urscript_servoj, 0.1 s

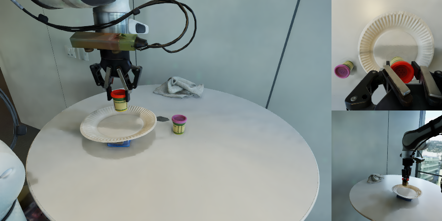R joints -4 -38 -2 -148 -2 110 -21, 347 -39 142, -1 1 -100, -27 96 1, 50. Camera -62 -350 346, 84 33 -44, 38 -92 3
servoj([-0.0664, -0.6628, -0.0371, -2.5804, -0.0352, 1.9240, -0.3678])
rq_move(110)

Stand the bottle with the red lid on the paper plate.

servoj([-0.0836, -0.7915, -0.0574, -2.7107, -0.0652, 1.9316, -0.4048])
rq_move(225)
